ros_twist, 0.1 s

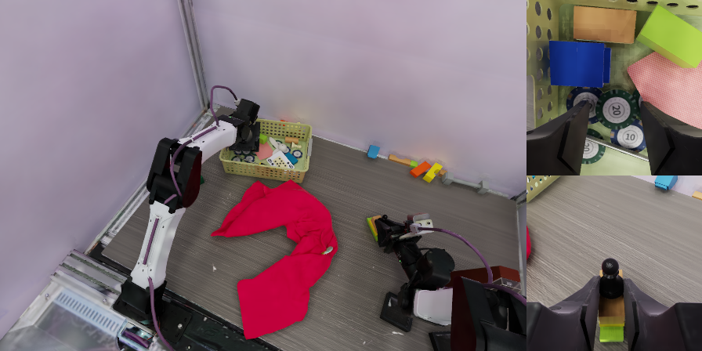R 454 -180 66, 82 58 -6, 58 -82 0, 24. L 580 315 25, 57 21 -79, 34 -94 0, 50. Camera -12 -10 803, 53 23 -82, 40 -92 0

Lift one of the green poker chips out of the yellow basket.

right_twist: {linear: {x: 0.000, y: 0.000, z: 0.000}, angular: {x: 0.00, y: 0.00, z: 0.00}}
right_gripper: {position: 0.017}
left_twist: {linear: {x: 0.004, y: -0.002, z: 0.000}, angular: {x: 0.00, y: 0.00, z: 0.00}}
left_gripper: {position: 0.050}
